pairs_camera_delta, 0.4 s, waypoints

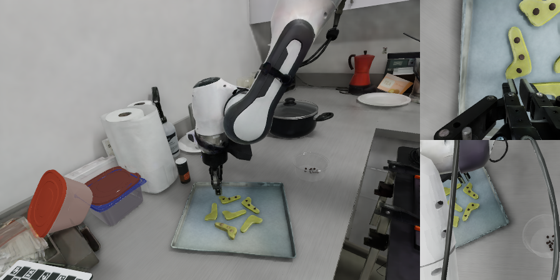R 26 159 672, 11 88 46, -6 47 -88, 12. Camera 488, -13 -88 -45

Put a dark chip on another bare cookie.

position x=+157 y=-86 z=+9 rotation rx=+0.6 ry=-11.0 rz=-6.7 grip=-1
